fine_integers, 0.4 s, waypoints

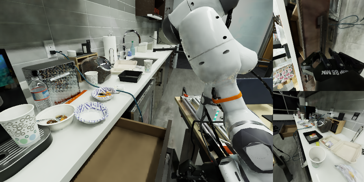R 272 331 -120, 73 -27 -62, -58 22 -78, 34. Camera 426 613 377, -1 -90 -43, -100 1 0
27225,33137,-11961,-13962,20193,-9709,3409

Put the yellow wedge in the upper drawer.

26209,32907,-6390,-14027,20857,-9275,3442
